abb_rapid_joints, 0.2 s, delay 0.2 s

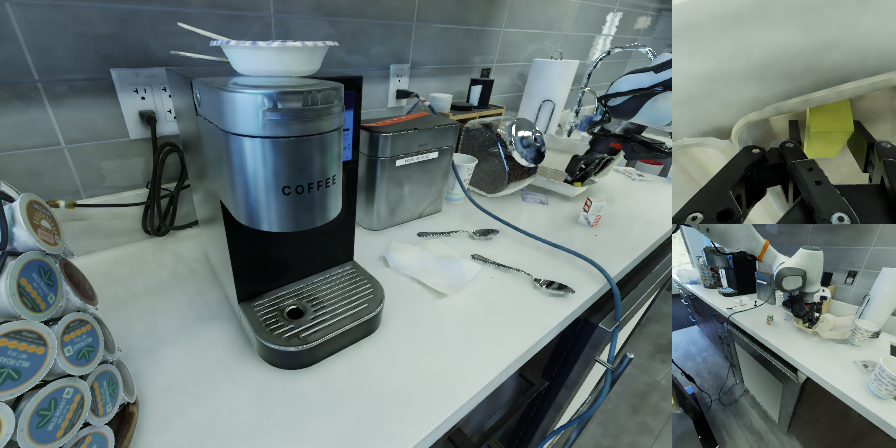R joints -35 50 1 -71 14 136 -29, 700 -431 24, 32 -1 -95, 24 97 7, 42. Camera 347 617 367, 73 -48 -49, -55 -84 1
MoveAbsJ [-34.7,50.5,1.3,-70.6,13.6,136.3,-28.7], vmax, fine, tool0;
g_MoveTo 41.8;

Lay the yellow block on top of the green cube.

MoveAbsJ [-34.8,49.9,1.5,-71.1,13.5,136.2,-28.7], vmax, fine, tool0;
g_MoveTo 0.0;
